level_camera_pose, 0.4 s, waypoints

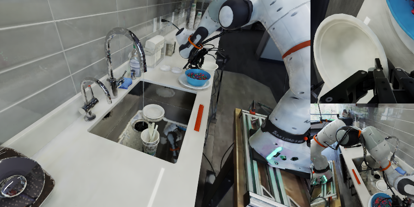R 375 471 1091, 61 78 16, -76 63 -19, 12. Camera 685, 3 60 80, 100 -6 0
R594618523561578516424563481012

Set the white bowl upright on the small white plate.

R594608523565575515427567482011
